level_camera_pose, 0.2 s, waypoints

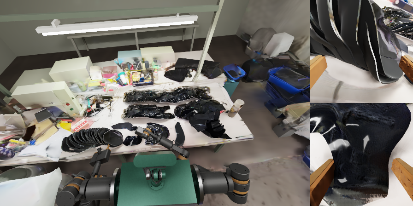R -159 1169 594, -36 90 23, 87 41 -26, 54. L -454 1123 468, -5 35 94, 93 -33 17, 72. Camera 1213, -2 76 65, 100 2 0
R460792398464590523587541474054 L387781367495535594593467517072

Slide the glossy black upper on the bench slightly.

R461793398464590523587541474048
